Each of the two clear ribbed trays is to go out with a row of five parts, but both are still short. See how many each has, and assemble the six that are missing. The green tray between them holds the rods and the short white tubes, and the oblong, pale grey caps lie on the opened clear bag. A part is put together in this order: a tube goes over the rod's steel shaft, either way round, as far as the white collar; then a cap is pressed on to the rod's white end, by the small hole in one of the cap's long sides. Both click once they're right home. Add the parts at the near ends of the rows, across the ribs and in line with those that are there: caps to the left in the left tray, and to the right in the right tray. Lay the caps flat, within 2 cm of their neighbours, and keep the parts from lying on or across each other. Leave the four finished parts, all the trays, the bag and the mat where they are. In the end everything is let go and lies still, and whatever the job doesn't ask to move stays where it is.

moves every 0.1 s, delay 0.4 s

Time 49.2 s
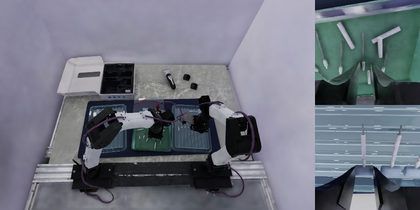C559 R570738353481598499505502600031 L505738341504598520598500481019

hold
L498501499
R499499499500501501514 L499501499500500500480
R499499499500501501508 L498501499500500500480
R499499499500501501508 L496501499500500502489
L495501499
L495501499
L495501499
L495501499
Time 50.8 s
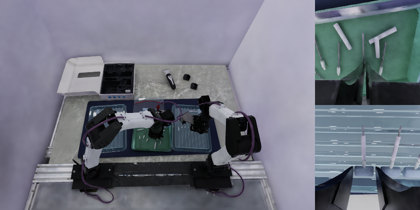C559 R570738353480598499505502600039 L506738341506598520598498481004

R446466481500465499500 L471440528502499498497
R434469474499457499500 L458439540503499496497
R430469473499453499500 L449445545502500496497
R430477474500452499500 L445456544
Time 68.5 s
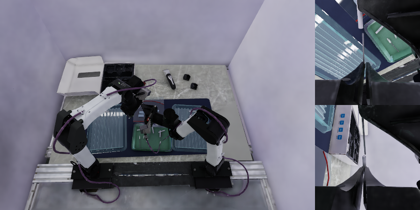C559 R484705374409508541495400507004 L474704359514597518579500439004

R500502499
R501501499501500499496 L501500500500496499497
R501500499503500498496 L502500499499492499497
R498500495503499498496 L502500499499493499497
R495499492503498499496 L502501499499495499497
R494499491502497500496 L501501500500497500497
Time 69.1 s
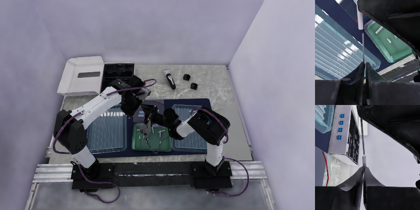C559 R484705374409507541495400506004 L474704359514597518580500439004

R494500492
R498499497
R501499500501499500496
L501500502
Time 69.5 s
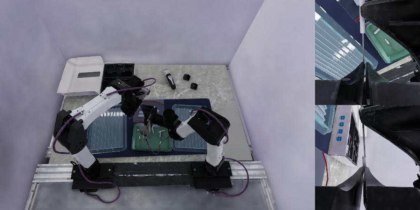C559 R483705373409508540493400504004 L474704358514597518583499444004

L501500502
L501500502
L501500502
L501500502
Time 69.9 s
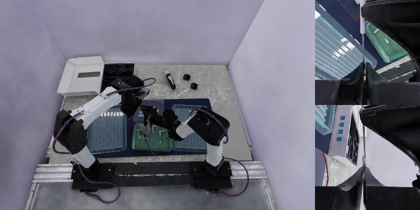C559 R483705372409508540493400504004 L474704358513598517583498445004

L501500502
L501500502
L501500502
L501500502
L501500502
L501500502
L501500502
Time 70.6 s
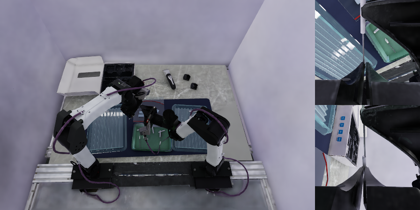C559 R483705372408508539493400504004 L474704358513598518583499445004

L501500502
L501500502
L501500502
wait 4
R504500505500502500496
R507500509500503500496
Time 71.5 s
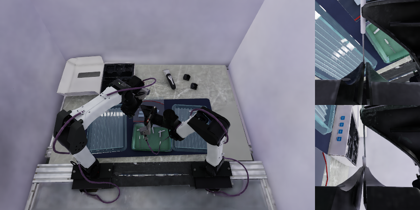C559 R484705373408508539493400504004 L474704358513597518583499445004

R510500512500504500496
R510500512500504500496
R509500511500504500496 L499501497
R507500510500504500496 L498501495497500500497
R507500509500505500496 L498501494496500500497
R504499507500504500496 L498501494496500500497
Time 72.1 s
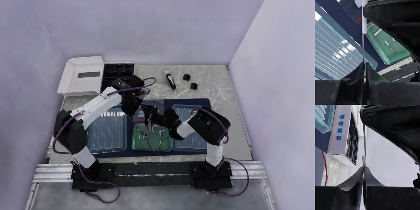C559 R485705374408508539493400504004 L475704360514597521583500445004

R502500504500504500496 L498501494497500501497
R500499502500503500496 L498501494497501501497
R498499500 L498501495
R500499502500503500496 L499501497
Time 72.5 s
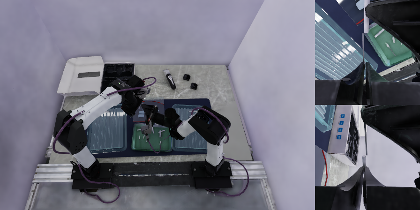C559 R485705374408508539493400504004 L475704360514597521583500445004

R500499502 L500501498
R502499504500503500496
R503499505500504500496
R502499505500504500496
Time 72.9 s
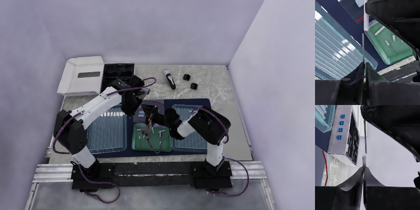C559 R484705373408508538493400504004 L474704359513597519583500445004

R503499506500504500496
R502499505500503500496
R502499505500503500496
R502499504500503500496
R501499504
R501500502
R500500501
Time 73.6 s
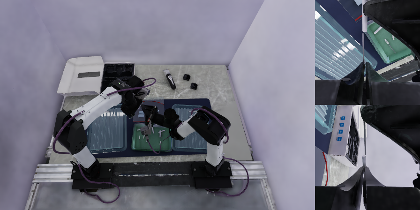C559 R484705373408508538493400504004 L474704358513597518583499445004

hold
hold
hold
R498500499501499500496 L499500501501504500497
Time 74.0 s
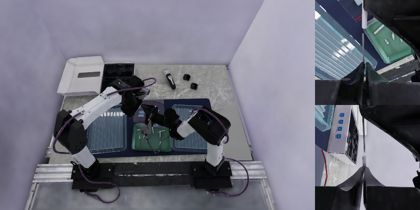C559 R485705374409508540493400504004 L474705358513597518583499445004

R498500499502499499496 L498500502501508501497
R497500498 L498500502501507501497
R496500497 L499500501501505501497
R495500495501498500496
R494500495
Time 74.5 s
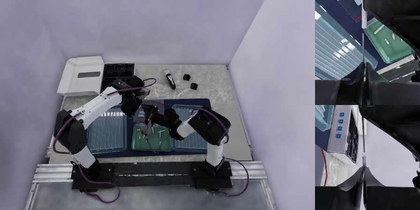C559 R485705374409508540493400504004 L474705358513597518582500443004

R494500494501498500496
R494500494
R498500499
R502500504501501500496
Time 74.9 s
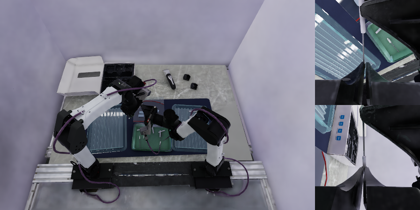C559 R484705372408508539493400503004 L474705359513597518580500439004

R503500506
R502500504
R502500504
R502500504
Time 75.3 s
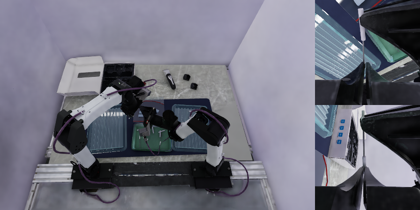C559 R482705371408508537493400503004 L474705358513597518579500439004

R502500504
R502500504
R502500504
R502500503
R501500503
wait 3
R498501498499500501496
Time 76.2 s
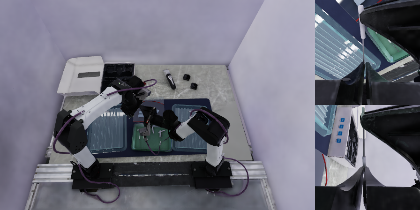C559 R483705371408508538493400502004 L474705358513597518579500439004

R497501497497500502496 L501500500500498500497
R496501496497500502496
R496501495496500502496
R494501493497500502496
R491501489497500502496
R487502484497500502496
R485502479498499502496
R484502478
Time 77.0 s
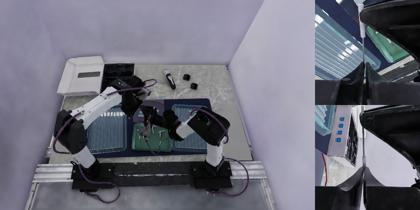C559 R483705372408507539493400503004 L474705359513597518580500439004

R485502479
R486502480
R486502480
R488501483
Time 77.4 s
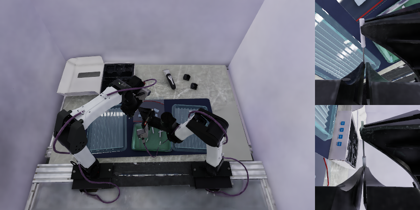C559 R479705367408507539493400503004 L474705359513597518580501441004

R490501485
R492501489497499501496
R494501491497499501496
R497500496498499501496
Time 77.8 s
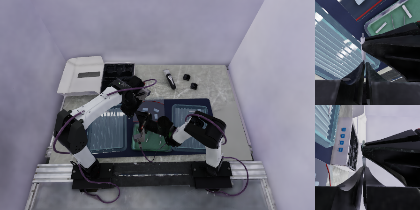C559 R476705363408507540493400502004 L474705358513598518581500441004

R500500500499499500496
hold
hold
R498500497
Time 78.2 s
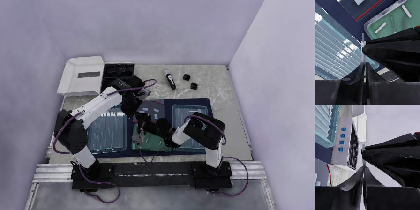C559 R476705362409507542493400502004 L474705358513598518581500441004

R498500497
R498500497
R498500497
R498500497
R498500498
R498500498
R499500498
R499500498
R499500498
R499500498
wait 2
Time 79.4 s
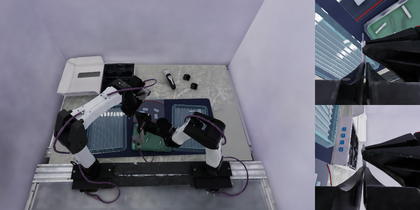C559 R476705362409507541493400502004 L474705358513598518581500441004

R502500502 L499499499500500499515
R504500505 L498499497500500499515
R503500504 L497496496500500499513
R504498505 L496493494
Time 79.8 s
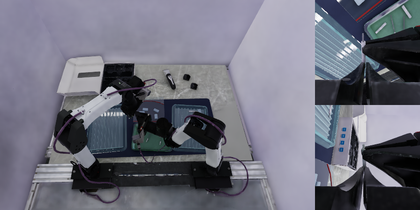C559 R476705362409507541493400503004 L474705358513598518581500441004

R508497510501503501496 L495485492
R511497514501504501496 L494477490
R518496523501505501496 L493480489
R523496530501505501496 L491488486496500502500
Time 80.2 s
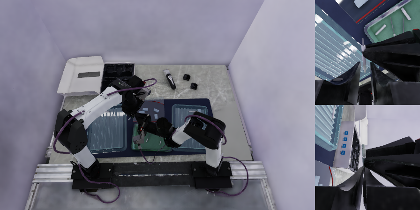C559 R475706361407509537492400504004 L474705359514597519581500441017

R536494536501508501496 L489495485495500503500
R545493538501510501496 L490497485496500503500
R560491539501515500496 L497497491496499502500
R571493538500518500496 L503498497496498502500
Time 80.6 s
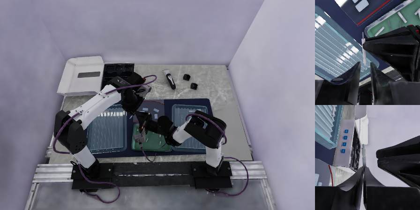C559 R478706365408508538493400505004 L475699361516596522581500441017

R578495539499521499496 L518510510497497502500
R580497541499523499496 L532528521496495502500
R581499540498523498496 L541546528494494503500
R581501539497523498496 L547553535495493502500
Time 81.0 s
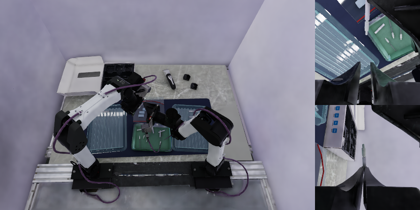C559 R493701379413505548496400504004 L475698360515597521581500441017

R581503539496523498496 L550550540498492501500
R581503538496523498496 L552547542500492500500
R580503538496523498496 L550544539500492500500
R579499540497523499496 L546544535499492500500
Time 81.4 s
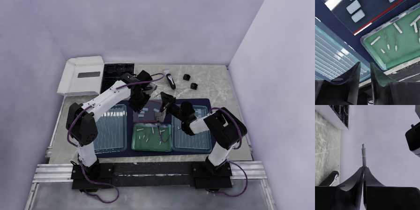C559 R517696393425503567498400503004 L486708368511598516583500444017

R576492542499523499496 L533536525499493501500
R573488542500522500496 L522528515498494502500
R559494533499518500496 L507516501497496503500
R547503525497515500496 L500508495496497503500
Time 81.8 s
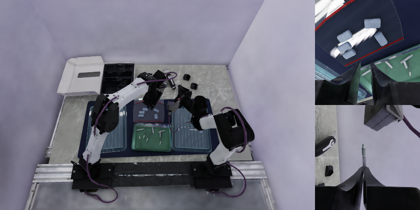C559 R542696405442507582498400507004 L503722383512598519586499449017

R528513515496510499496 L495505491496498503500
R516516510495507499496 L495505491496499503500
R511514507496505499496 L495506492496499503500
R510511506497505499496 L495506492496499503500
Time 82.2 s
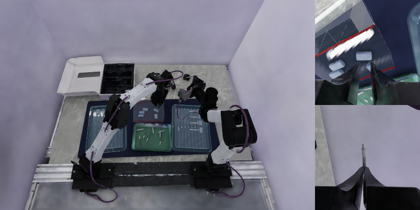C559 R560688416457503590500400503004 L509728389512597520588499452017

R510509506498505499496 L496506493497499503500
R510508506499505499496 L497505495498500502500
R509507505499505499496 L499505496
R508504504500504499496 L499504498
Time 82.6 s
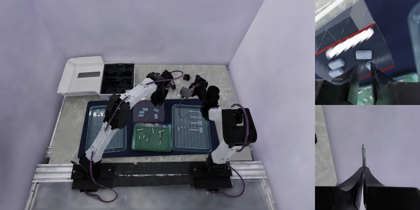C559 R562690416458506591500400506004 L508727388511598519588499453017

R506499502501503499496 L499504498
R504497501 L499504499
R502497500 L498504499
R500498500 L499503499
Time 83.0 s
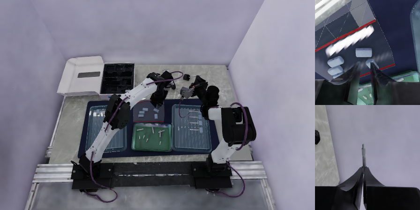C559 R563693418460508592500400509004 L508728387510598518588499453017

R499498500 L499503499
R499498500
R499498500
R499498500
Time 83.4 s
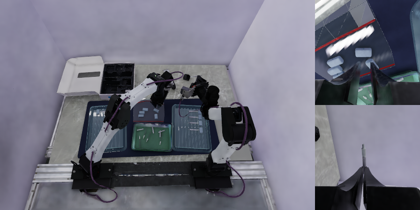C559 R564693418462508592500400509004 L508728387509598517588500453017

R499498500
hold
hold
hold
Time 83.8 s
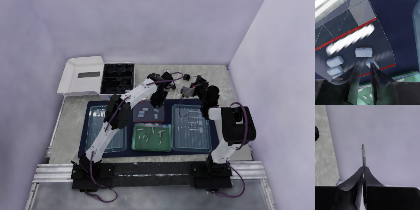C559 R564693418462507592500400508004 L508729387509598517588500453017

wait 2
L500501501500499500532
L499503501500499500532
L499507501500499500522
L498511501
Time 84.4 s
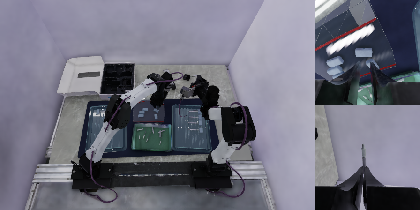C559 R564692418462507592500400507004 L508729387509598517588500453017

L498512502500498500500
L499511503
L500510505501498499500
L501512505
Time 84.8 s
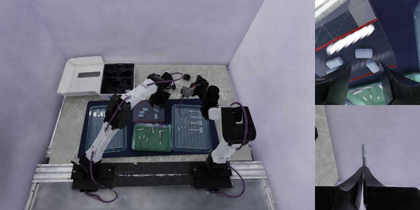C559 R564692418462507592500400507004 L507731386508598516588500453049

L501511505
L500511505
L499509504
L499506503
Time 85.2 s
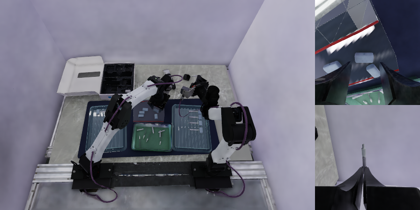C559 R564692418462507592500400507004 L507734386508598516589500453049

L498503503
L498502503
L498502502
L498502502
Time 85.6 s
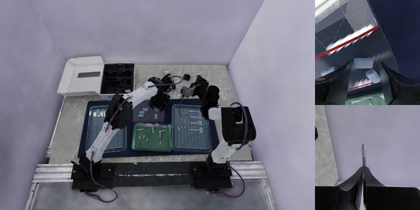C559 R564692418462507592500400507004 L508737387509598517589500454049

L498502502
L499502501
hold
hold
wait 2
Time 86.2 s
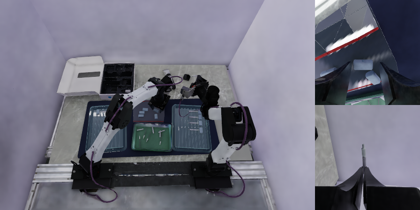C559 R564692418462507592500400507004 L508737387509598517589500454049

L500499501501500499460
L500499500501500499460
L499499500500500500463
L499499500500500500470
L499498500500500500470
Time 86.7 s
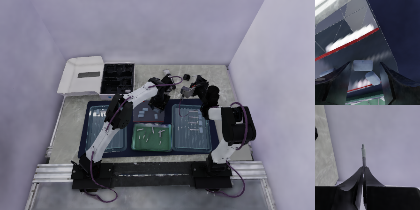C559 R564692418462507592500400507004 L508737387509598517589500454037

L499498500500500500470
hold
hold
R490502495500498500496 L499492500
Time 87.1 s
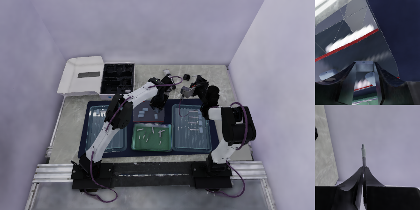C559 R564692418462507592500400507004 L508738387509598517589500454031

R481504491500495500496 L499486500
R459508481500489500496 L495471497
R440512471499484501496 L490456493500501500490
R425518461499480501496 L476442483501504499490
R420518456499478501496 L463428475502507498490
R421515455500478501496 L449422464503510497490
R423515456500478501496 L444424460503512496490
R424518456499478501496 L448439462502513497490
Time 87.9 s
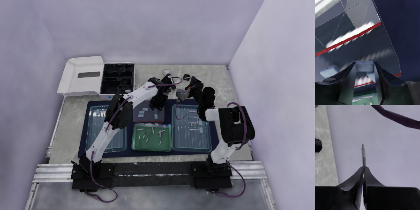C559 R549695413451508587498400508004 L505735385506599514589501454031

R424523456498478500496 L456452467500513498490
R426524456497478500496 L474470479498511499490
R426521457498479500496 L486483487497509500490
R436513461499481501496 L495492492497506500490
